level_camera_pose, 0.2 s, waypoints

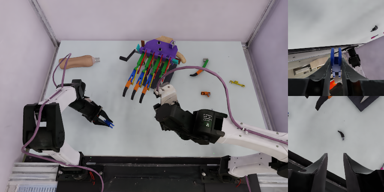R 64 715 340, -34 61 72, 89 -5 46, 28. L -175 882 385, 57 81 -9, 59 -33 74, 16. Camera 958, -1 86 51, 100 1 0
R516679335466561572589495546028 L456720346557581491559467574016

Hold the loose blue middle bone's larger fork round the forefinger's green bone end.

R501682330455556570583496556029 L458714348574566492531476592000
